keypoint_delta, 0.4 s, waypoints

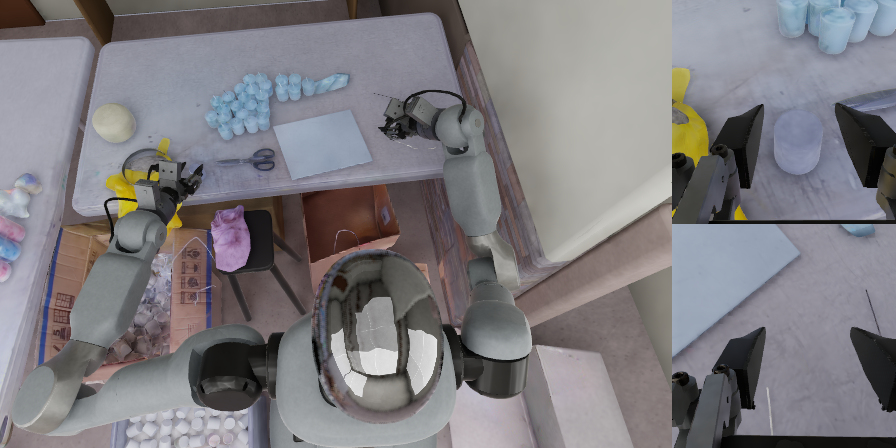R 131 990 701, -46 69 56, 47 -35 81, 57. L -401 1005 563, 13 50 86, 99 0 -15, 49. Camera 1064, -1 93 36, 100 1 0

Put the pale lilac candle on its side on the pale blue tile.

R500500500502498504498502496 L498538495505499500496499501
